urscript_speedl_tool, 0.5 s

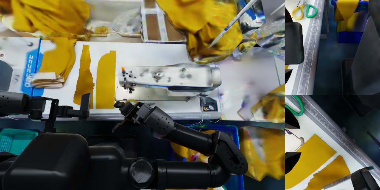R -68 799 103, -45 87 22, -64 -48 61, 45. L -261 831 70, 58 82 -4, -82 58 2, 82. Camera 930, 7 97 22, 100 -7 0

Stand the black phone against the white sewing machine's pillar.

speedl(in_tool([0.028, 0.029, 0.000, -0.10, 0.10, -0.18]), a=5) # right
rq_move(131) # right
speedl(in_tool([0.004, -0.051, 0.017, 0.17, 0.06, 0.14]), a=5) # left
rq_move(145) # left
